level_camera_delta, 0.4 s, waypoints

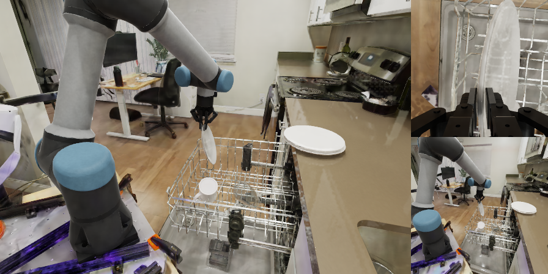R -9 403 945, -6 100 3, 99 7 -16, 8. Camera 375, 0 44 90, 100 0 0

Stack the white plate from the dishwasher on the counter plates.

R503456498500490445492
